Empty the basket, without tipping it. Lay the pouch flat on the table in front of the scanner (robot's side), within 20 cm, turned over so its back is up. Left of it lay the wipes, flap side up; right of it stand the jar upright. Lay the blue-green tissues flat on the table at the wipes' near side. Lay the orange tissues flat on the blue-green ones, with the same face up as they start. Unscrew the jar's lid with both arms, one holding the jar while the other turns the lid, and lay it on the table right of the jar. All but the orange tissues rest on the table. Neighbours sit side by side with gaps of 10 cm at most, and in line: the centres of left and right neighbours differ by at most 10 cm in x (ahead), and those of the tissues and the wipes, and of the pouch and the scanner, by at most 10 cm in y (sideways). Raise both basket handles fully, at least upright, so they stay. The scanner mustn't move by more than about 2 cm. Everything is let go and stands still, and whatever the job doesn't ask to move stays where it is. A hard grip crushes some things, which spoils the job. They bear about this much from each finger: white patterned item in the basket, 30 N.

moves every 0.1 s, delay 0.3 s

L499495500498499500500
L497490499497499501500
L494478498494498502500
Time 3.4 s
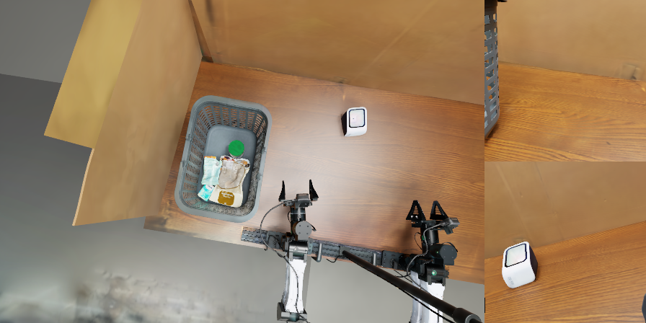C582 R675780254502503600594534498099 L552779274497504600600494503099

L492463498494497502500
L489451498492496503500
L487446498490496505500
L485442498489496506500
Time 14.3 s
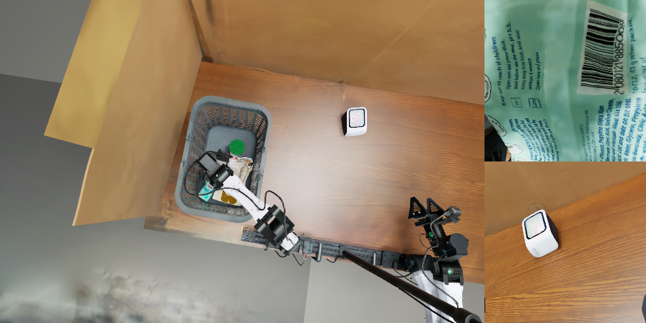C582 R668776256488530595587550495099 L471806281477597509595524482066

R452453516479486528500 L541405519530519506500
R450452516478486529500 L547402519532520506500
R449452516477486529500 L553401519533521507500
R447450515476486530495 L563409517532523506500
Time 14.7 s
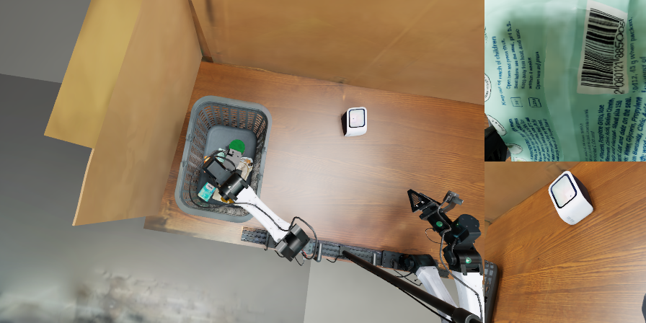C582 R655765262464551578570570487099 L482782285482591537592529473066

R446450514476486530495 L571417514532524505500
R446450514475486530500 L580431510530525503500
R447451513474485530500 L586444505529526502500
R448451512474485530500 L590458501526527500500
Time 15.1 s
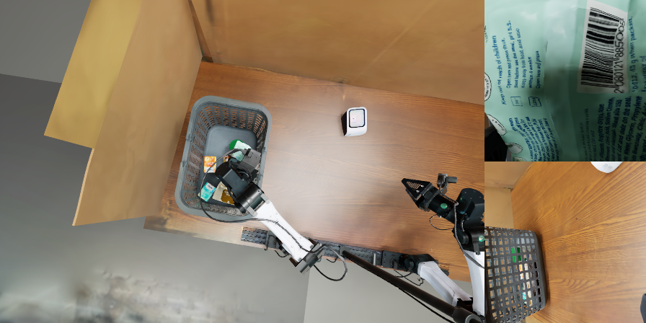C582 R641753269441559556552580471096 L498759290491577563585539465066

R449451511473485530500 L591465499525526498500
R451452509473485529500 L590469495524526496500
R453452508474485528500 L589471491523526495500
R461458505476486524500 L587472487523526495500
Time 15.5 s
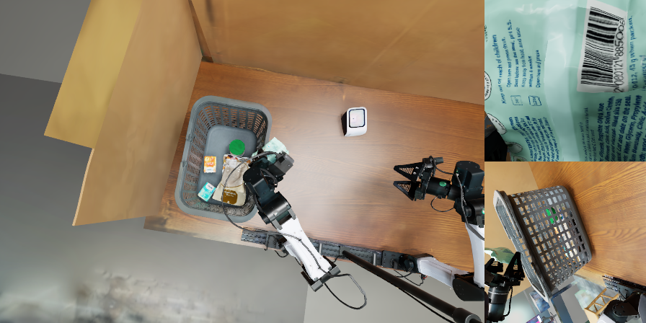C582 R625741275420552530534580451095 L525746293512558581573550453066

R467463502479487521500 L586474485522526494500
R476470500484490517500 L583476482521525494500
R482476498488491513500 L579478481519524493500
R489483495492494509500 L567480481517520494500
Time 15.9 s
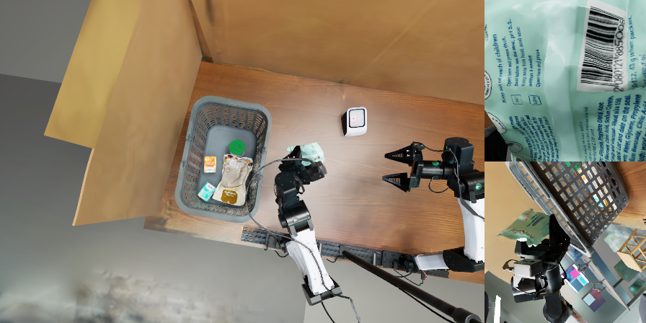C582 R612730281407536508522572434095 L554740293540537584558561446066

R493489496496496506500 L556481482515516494500
R495492496498497504500 L539482485512510495500
R496495496499497503500 L526482488510506496500
R496495497500497503500 L511483492508501497500
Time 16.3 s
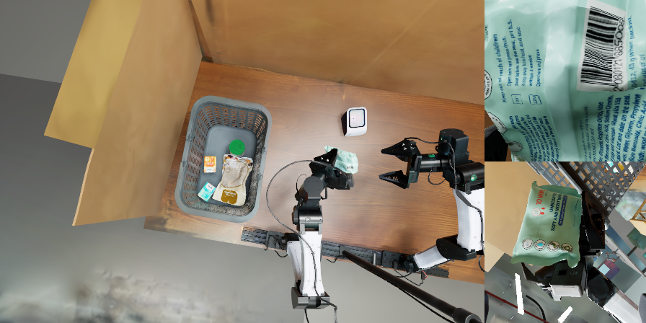C582 R608725282404526499519565427095 L579737290564521574545568442066

R496496497500497502500 L502485495507498497500
R497496498 L498486496506497498500
R498498499 L497485496506497498500
L497483496506497498500
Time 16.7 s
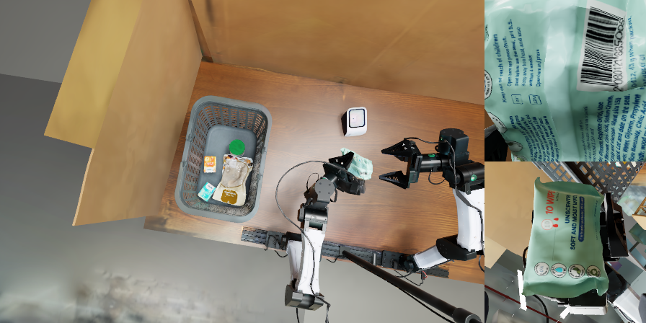C582 R607724281403524497518565426095 L592736287574513566539571441066

L497483496506497498500
L498485496505498498500
L499489496504498499500
L499495498
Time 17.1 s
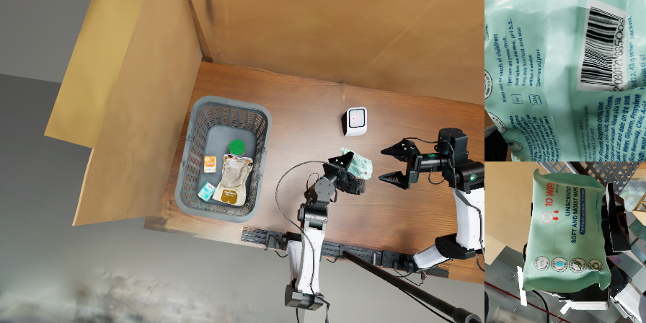C582 R607723281403523495519564426095 L591736287573512567540571443066

L499497500
hold
hold
hold
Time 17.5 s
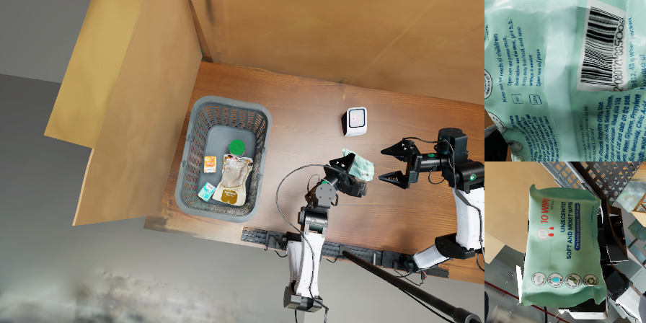C582 R607723281403523495519565427095 L591733286573509568542573446066

R497500501
R493501501
R485502502
R479504502
R477508499494502498500
R477508497494504498500
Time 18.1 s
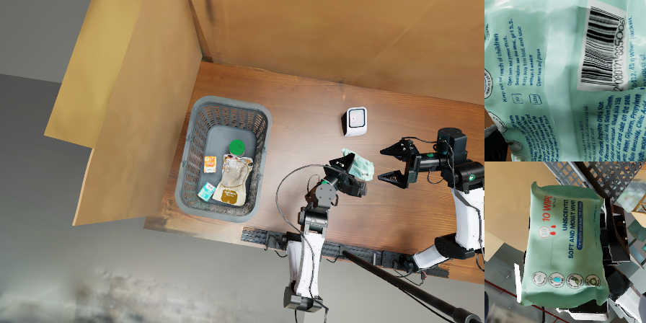C582 R605722281403522495519568429095 L591733286572509568542573446065

R482506495494504498500
R487501493495505497500
R492496493497504498500
R494495494498504498500
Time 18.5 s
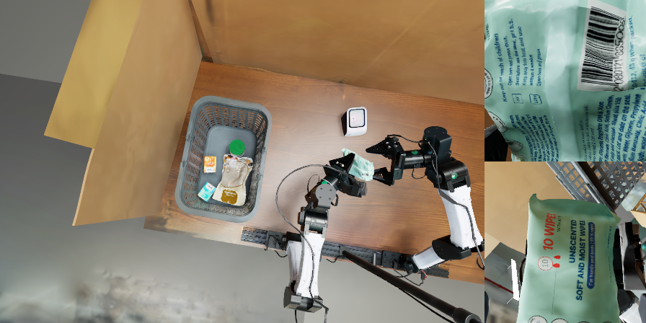C582 R595726283403521492520568430095 L591733286572509568542573446065

R498495495499504499500
R502495496500504499500
R504495496500504499500
R505493495500504499500
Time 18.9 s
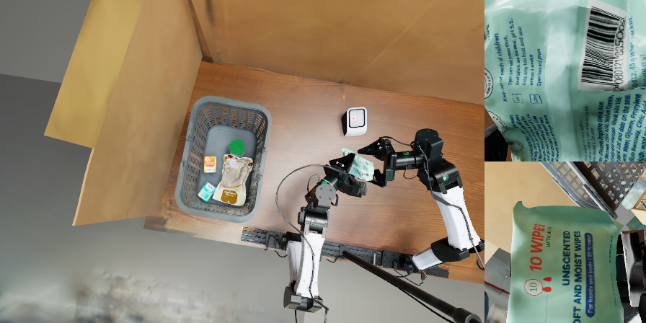C582 R591727282403522492520565427095 L591733286572509568542573446065

R505493495501503499500
R505492495501503499500
R504493495501502500495
R503496497500502500495
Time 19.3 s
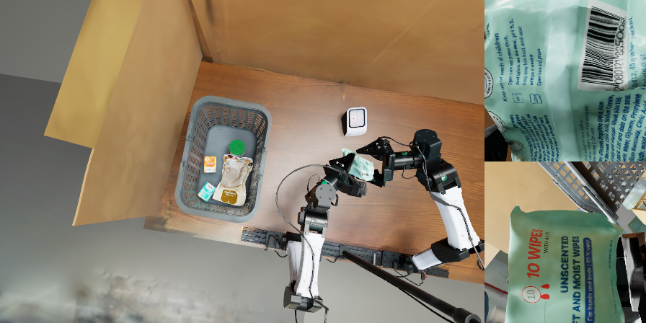C582 R590728282403522493520564426095 L591733286572509569542573446065

R501500500500501499492
R500502502499501499492
R500502502500500500492
R500500502501500500492
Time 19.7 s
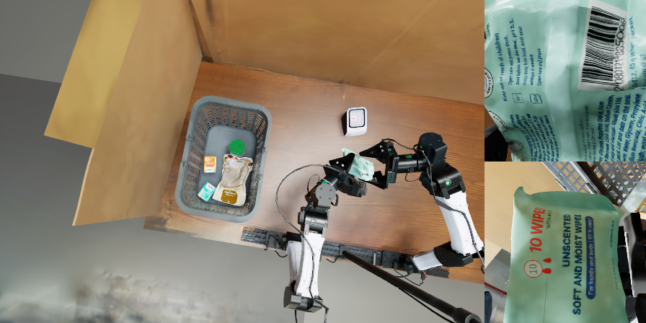C582 R591725280403522495519565427089 L591733286572509569542573446065

R499501502501500500492
R499501502501500500492
R500501502500500500492
R500501502500500500492
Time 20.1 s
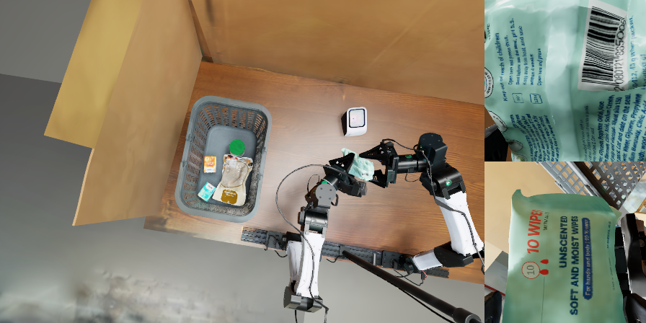C582 R592725280403523496519565426078 L591733286572509569542573446065

R500500502500500500492
R500500502500500500495
R500500502500500500495
R500500501500500500506
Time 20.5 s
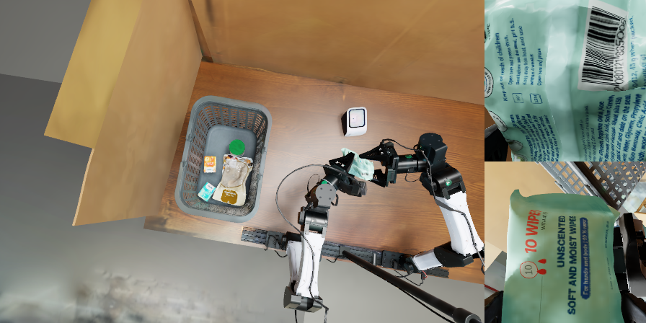C582 R592725280403523496519565426073 L591733286572508569542573447065

hold
hold
hold
hold
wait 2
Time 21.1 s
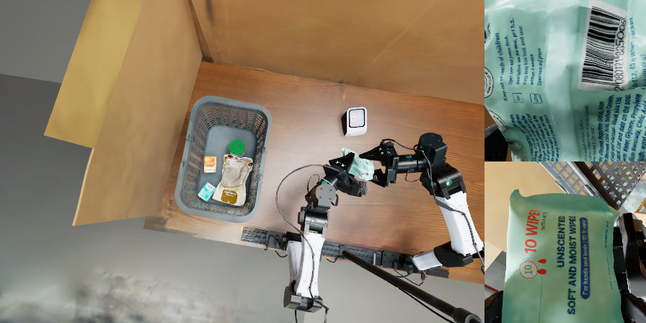C582 R592725280403523496519565426073 L591732286572508569543573447065

hold
L501501499499501500534
L501501499499501500534
L500500500500500500518
hold
L492497495
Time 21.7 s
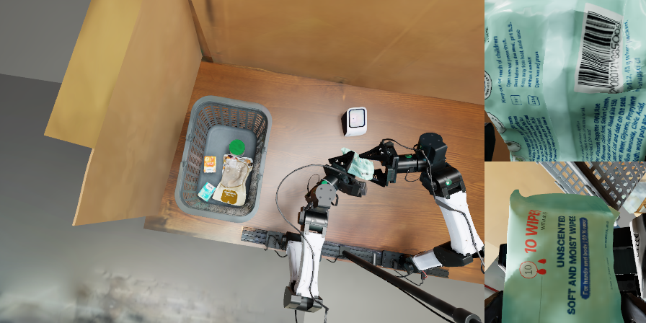C582 R591725280403523496519565426073 L591732286573508568542573446089

L485495488501498500500
L476493478
L473492470503500500500
L473493472499498500500
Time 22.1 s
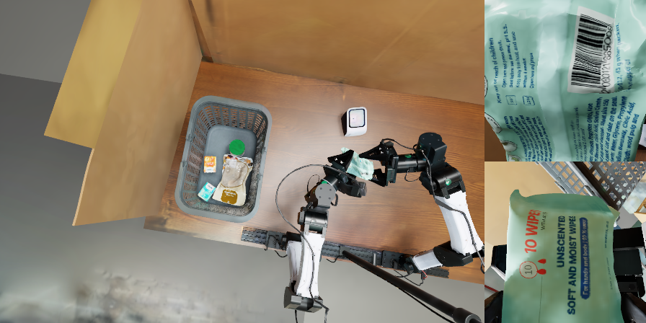C582 R591726281403523496519565426073 L590733285573510568542572445099

L476494476494496500500
R497507501504498499500 L466497490488490500500
R494514502508497498500 L455500502485485500500
R487530506516495495500 L443510514481482499500
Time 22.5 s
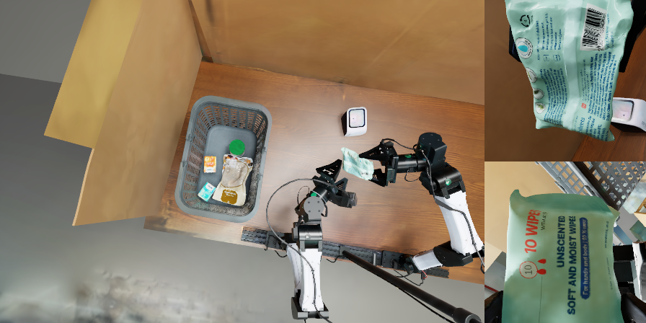C582 R591726281403523496519565426073 L580730277569510572545571447099

R480545508523493492500 L436517521478481499500
R473564511532489488500 L429517521479481500500
R471579514539486484500 L426513519482481501500
R470588517545484482500 L425510514484483503500
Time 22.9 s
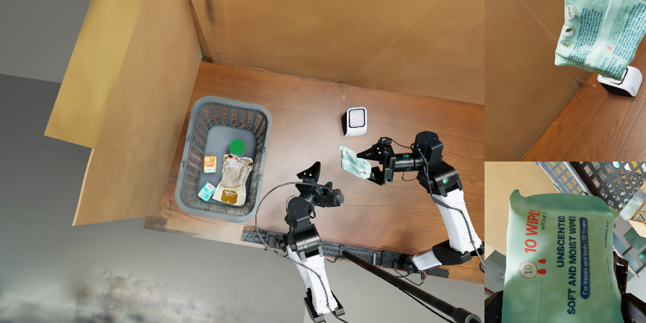C582 R590729282403525496522572434073 L563732277553527580558556442099

R471589519549482481500 L424512512483483503500
R473587519552480480500 L422513508483484504500
R474588521553478479500 L421516506482484504500
R475589523553477477500 L421521503481484504500
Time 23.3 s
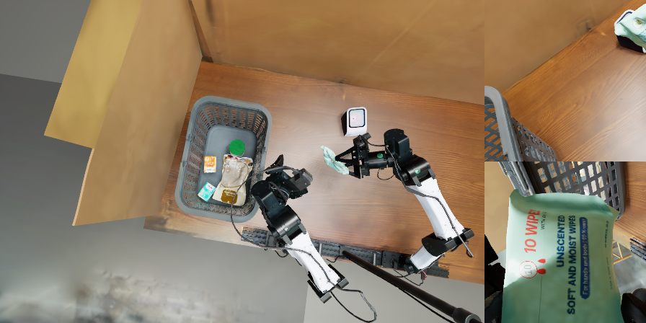C582 R580751286409541494540585467073 L538739284536548580575535444099

R476590524552477475500 L422524501480484503500
R477588526553476475500 L432532497478485502500
R477583527553476474500 L440539494477486501500
R482577525549477474500 L452554489474486499500
